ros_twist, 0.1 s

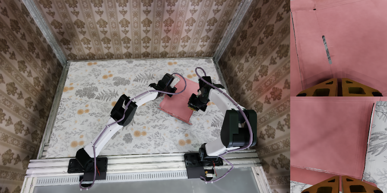R 285 -281 79, 14 18 -97, -50 -84 -23, 0. L 469 -204 15, 48 -57 -67, -75 -66 2, 0. Camera -146 25 935, 52 -3 -86, -5 -100 1

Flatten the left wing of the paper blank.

right_twist: {linear: {x: 0.007, y: 0.024, z: -0.014}, angular: {x: 0.12, y: 0.02, z: 0.01}}
right_gripper: {position: 0.000}
left_twist: {linear: {x: 0.000, y: 0.000, z: 0.000}, angular: {x: 0.00, y: 0.00, z: 0.00}}
left_gripper: {position: 0.000}
